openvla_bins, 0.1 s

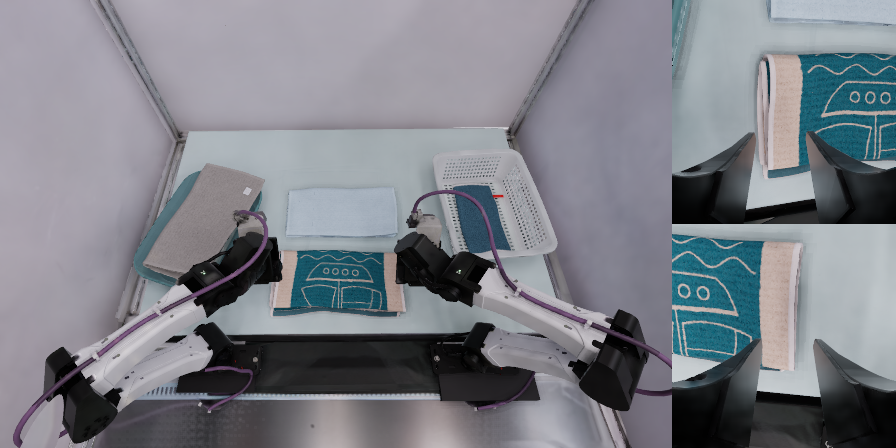R 177 110 887, -9 -16 98, 100 1 10, 46. L -162 99 890, 15 -25 96, 98 -6 -17, 46. Camera 943, -2 -51 -86

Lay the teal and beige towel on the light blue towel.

128 128 128 128 128 128 132 128 128 128 128 127 128 133
